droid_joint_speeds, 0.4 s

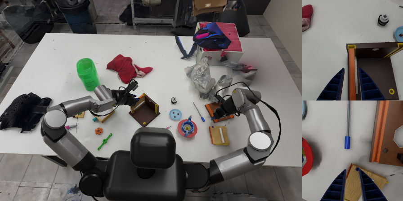R joints -100 -95 92 -75 56 -85 67, 383 -406 87, 6 24 -97, 40 -89 -20, 23. L joints 44 144 56 -111 -66 -25 -98, 485 96 142, 51 -48 -72, -68 -73 1, 26. Camera -130 -32 1051, 55 3 -83, 5 -100 0

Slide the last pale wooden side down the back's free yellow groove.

[-0.02, -0.09, 0.04, -0.10, 0.09, -0.03, 0.22, 0.76, 0.00, 0.00, 0.00, 0.00, 0.00, 0.00, 0.00, 0.73]
